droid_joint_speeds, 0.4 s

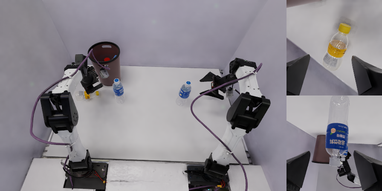R joints -17 121 115 -82 -31 81, 425 -309 185, 17 48 -86, -98 15 -11, 86. L joints 6 111 93 -46 7 64, 457 367 128, 45 -8 -89, -78 -52 -35, 86. Camera -125 29 874, 57 0 -82, 3 -100 1

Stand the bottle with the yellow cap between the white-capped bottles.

[0.00, 0.00, 0.00, 0.00, 0.00, 0.00, 0.00, -0.07, 0.45, 0.59, -0.48, -0.42, 0.26, 0.00]
